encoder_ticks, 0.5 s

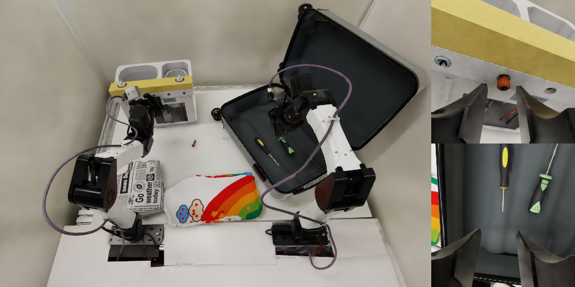R joints 7 91 94 -70 -13 -26, 327 -240 228, 36 27 -89, 59 -81 -1, 42. L joints -10 92 49 41 -16 -26, 486 258 229, 99 12 -3, 12 -89 44, 32. Camera -174 -17 949, 53 2 -85, 1 -100 -2
2128,3080,3114,1256,1899,1752,42,1939,3094,2602,2516,1864,1751,32

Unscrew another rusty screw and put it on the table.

2128,3080,3114,1256,1899,1752,42,1940,3094,2605,2517,1864,1749,32
